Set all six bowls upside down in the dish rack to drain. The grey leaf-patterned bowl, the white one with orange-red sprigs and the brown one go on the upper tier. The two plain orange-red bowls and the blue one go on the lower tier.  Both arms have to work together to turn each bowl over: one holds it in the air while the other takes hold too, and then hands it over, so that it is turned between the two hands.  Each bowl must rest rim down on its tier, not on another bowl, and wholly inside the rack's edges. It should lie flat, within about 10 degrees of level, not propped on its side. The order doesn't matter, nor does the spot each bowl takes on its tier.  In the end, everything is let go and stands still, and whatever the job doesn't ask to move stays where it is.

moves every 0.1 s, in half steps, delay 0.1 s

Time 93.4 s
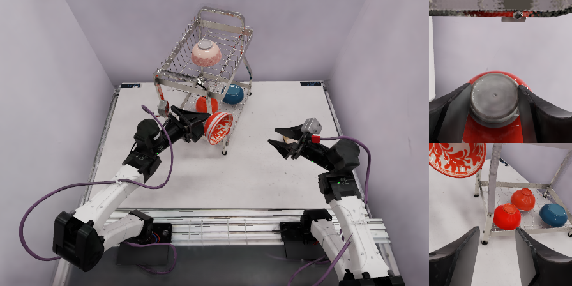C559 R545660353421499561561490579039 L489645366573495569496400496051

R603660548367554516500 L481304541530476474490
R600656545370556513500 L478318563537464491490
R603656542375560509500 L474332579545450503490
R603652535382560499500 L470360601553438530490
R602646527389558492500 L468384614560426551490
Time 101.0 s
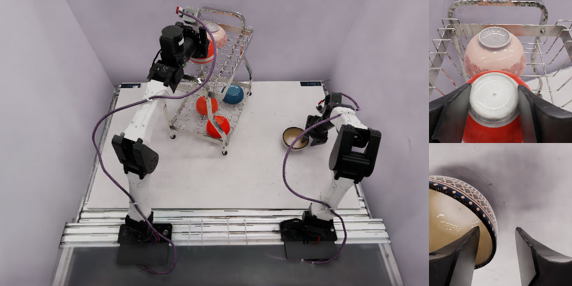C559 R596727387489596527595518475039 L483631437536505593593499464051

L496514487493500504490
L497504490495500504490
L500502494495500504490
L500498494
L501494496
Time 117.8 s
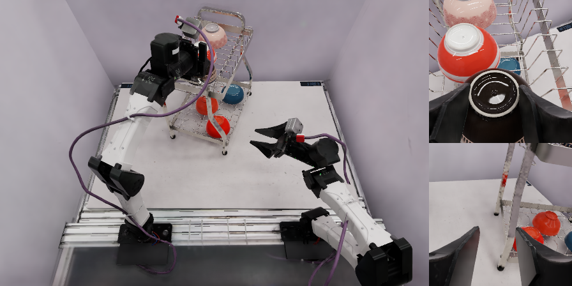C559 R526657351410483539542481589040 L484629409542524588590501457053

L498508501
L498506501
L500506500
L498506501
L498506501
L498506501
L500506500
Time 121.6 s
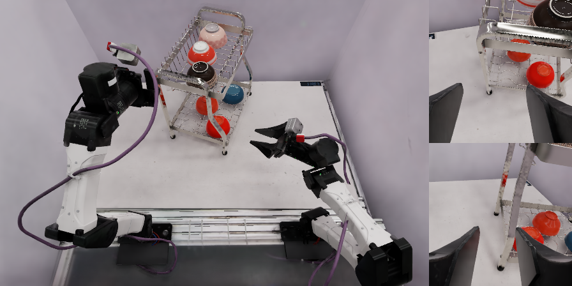C559 R526657351410483539542481589040 L446625375521532592598500478070

L500506500
hold
L499494498
L500494500
L500494500
L500494500
L500494500
L500494500
L500494500
L500494500
L500494500
L500494500
L500494500
L500494500
L500494500
L500496500
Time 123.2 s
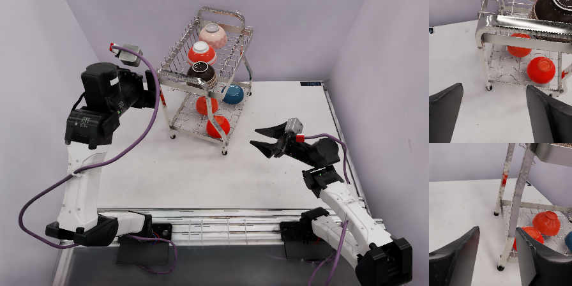C559 R526657351410483539542481589040 L446627375520534592598500478070

hold
hold
hold
hold
hold
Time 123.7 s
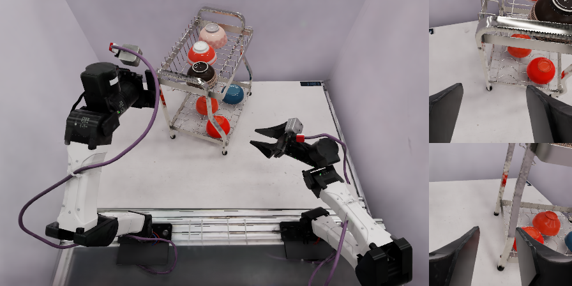C559 R526657351410483539542481589040 L446626375521534592598500478070

done
